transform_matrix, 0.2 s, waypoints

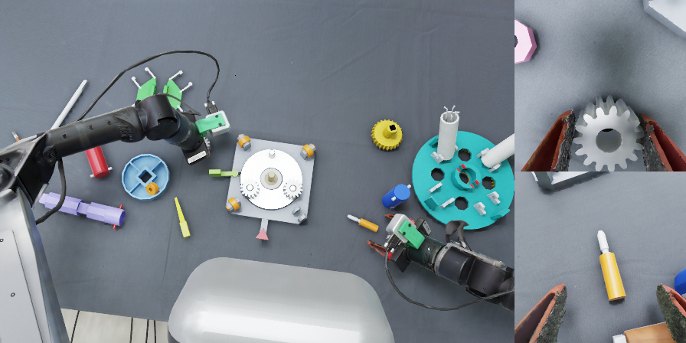R 322 -228 36, 40 65 -64, 85 -53 0, 61. L 481 185 15, 12 -22 -97, -88 -47 0, 42. Camera 159 23 1027, 26 3 -96, 10 -99 0
right matrix: 0.343 0.849 0.402 0.322 0.544 -0.529 0.652 -0.228 0.766 -0.005 -0.643 0.036; gripper: 0.061
left matrix: 0.458 -0.881 0.122 0.481 -0.852 -0.474 -0.224 0.185 0.255 -0.001 -0.967 0.015; gripper: 0.042

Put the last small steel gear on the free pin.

right matrix: 0.343 0.849 0.402 0.322 0.544 -0.528 0.652 -0.227 0.766 -0.005 -0.643 0.036
left matrix: 0.459 -0.880 0.120 0.480 -0.851 -0.475 -0.224 0.172 0.255 0.001 -0.967 0.054; gripper: 0.028
